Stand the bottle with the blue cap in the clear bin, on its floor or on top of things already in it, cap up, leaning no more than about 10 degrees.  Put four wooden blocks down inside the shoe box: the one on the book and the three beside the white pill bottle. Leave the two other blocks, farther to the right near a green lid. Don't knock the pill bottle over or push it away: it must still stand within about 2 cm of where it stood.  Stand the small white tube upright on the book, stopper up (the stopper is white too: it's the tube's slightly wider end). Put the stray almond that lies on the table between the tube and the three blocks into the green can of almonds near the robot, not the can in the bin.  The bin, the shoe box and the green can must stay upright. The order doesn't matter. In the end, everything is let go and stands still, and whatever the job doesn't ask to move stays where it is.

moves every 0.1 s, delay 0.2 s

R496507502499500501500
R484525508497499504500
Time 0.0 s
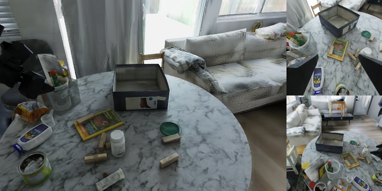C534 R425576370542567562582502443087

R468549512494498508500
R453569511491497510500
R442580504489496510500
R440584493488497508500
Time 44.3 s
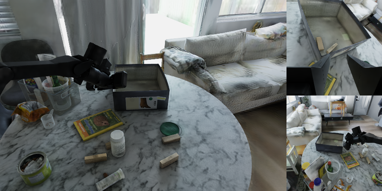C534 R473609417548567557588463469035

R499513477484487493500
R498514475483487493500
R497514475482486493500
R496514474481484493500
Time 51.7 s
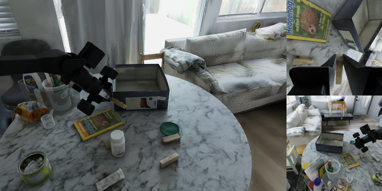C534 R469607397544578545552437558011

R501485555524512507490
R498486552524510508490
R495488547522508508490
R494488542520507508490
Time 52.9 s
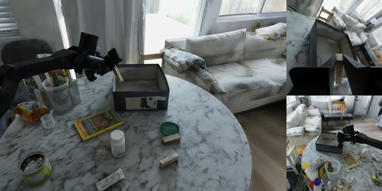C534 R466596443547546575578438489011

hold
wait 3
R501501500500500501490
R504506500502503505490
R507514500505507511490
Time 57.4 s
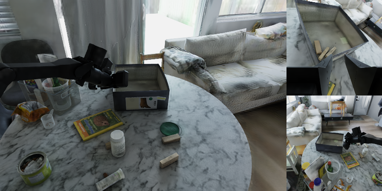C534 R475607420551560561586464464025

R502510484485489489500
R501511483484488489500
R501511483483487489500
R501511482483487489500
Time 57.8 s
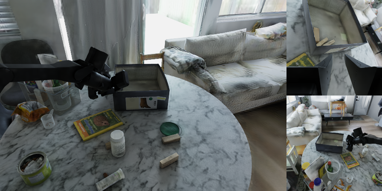C534 R476611414551565557583445488025

R501512481482486489500
R500513480481485489500
R499512480481484490500
R500512478481483490500
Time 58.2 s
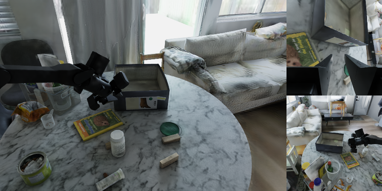C534 R476615407550569552574435515025

R499511479481483490500
R498513478481483490500
R497513479481482491500
R497512479481481491500
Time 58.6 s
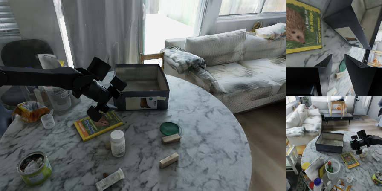C534 R475620398549575546558434547025

R497511479482481492500
R496511478482481493500
R496511479482481493500
R495511479483481494500
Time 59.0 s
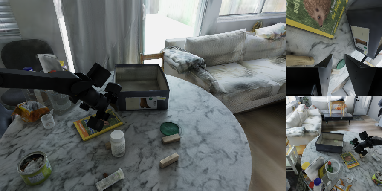C534 R474625388546580539531445578025

R495510480484481494500
R494510481485481495500
R494510481485481495500
R495509482485482496500
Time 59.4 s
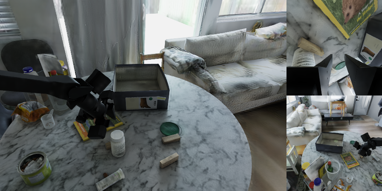C534 R473628381543584534507460591025

R495508482486483497500
R495507484488484497500
R495507485489485497500
R494507486490486498500
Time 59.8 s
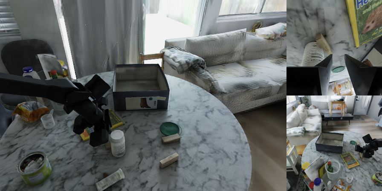C534 R470631373539588528479479595025

R495507487490487499500
R495506488491489499500
R495504490493490499500
R496504491494492499500
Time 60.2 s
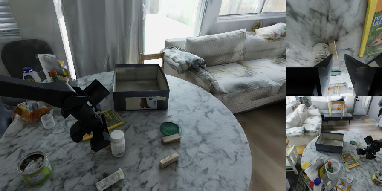C534 R469634368536590524461492592025

R498503494496493499500
R499502496497495500500
R499501497498497500500
hold
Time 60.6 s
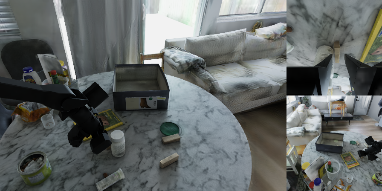C534 R468635365535591522453497588025

hold
hold
hold
hold
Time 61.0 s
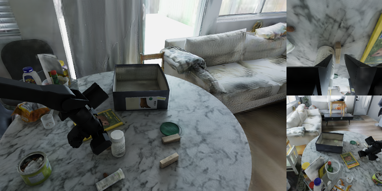C534 R468635364535591521452498588025

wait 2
R500509500
R500526500500498500500
R499531499499497500500
R498519500
R500504500
hold
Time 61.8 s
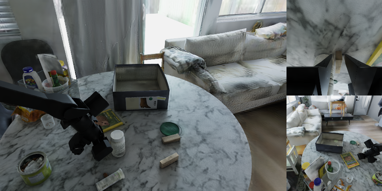C534 R467643364534591522449499586025

hold
hold
R500499500501500500475
R500499501501500500475
R500500500500500500488
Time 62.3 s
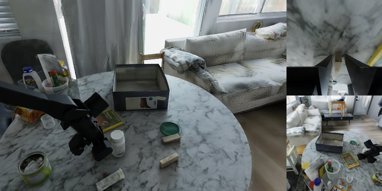C534 R467643364534591522449499586019

R500501500500500500490
R500500500500500500490
R500500500500500500490
R500488504501501500490
R499476509502502500490
R499470514507508500490
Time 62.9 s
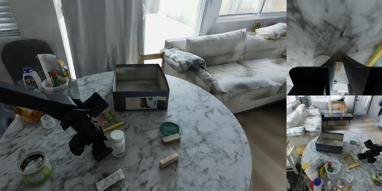C534 R467643364534591522449498586011

R499473516512513501490
R499476518514515502490
R498477519514515502490
R498477520513515503490
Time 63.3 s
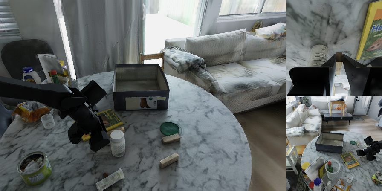C534 R467633370537589527460489591011

R498479521514515503490
R499478521514515503490
R498480521514514504490
R498479521515514505490
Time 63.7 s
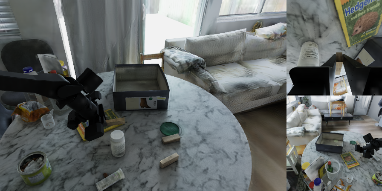C534 R466624379541584535484469594011

R498480522515514505490
R498480522515514505490
R498481522514513506490
R498481522514513507490
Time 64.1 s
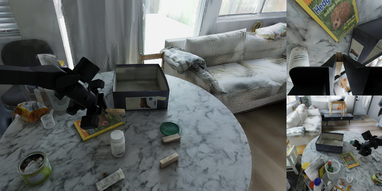C534 R465617387543580542502453588011

R499481522515513506490
R498482523515512507490
R498482523515512507490
R498482522515512508490
